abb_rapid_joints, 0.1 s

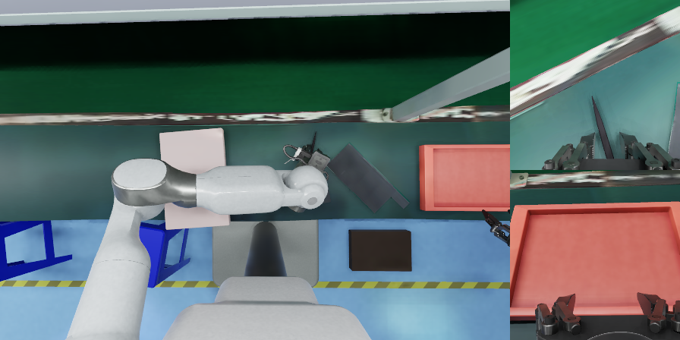R joints -144 42 84 87 53 -14 -35, 183 -679 89, 57 0 -82, 0 -100 0, 74. L joints 10 -82 70 -88 -102 19 -64, 387 -166 11, 45 -24 -86, -48 -88 0, 30. Camera 296 0 849, 2 4 -100, -1 -100 -4
T_ROB_R: MoveAbsJ [-144.0,42.5,83.9,87.4,53.1,-13.6,-34.7], vmax, fine, tool0;
T_ROB_R: g_MoveTo 73.9;
T_ROB_L: MoveAbsJ [10.1,-81.8,70.1,-88.0,-101.9,19.4,-63.9], vmax, fine, tool0;
T_ROB_L: g_MoveTo 30.3;

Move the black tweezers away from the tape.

T_ROB_R: g_MoveTo 73.1;
T_ROB_L: g_MoveTo 0.0;
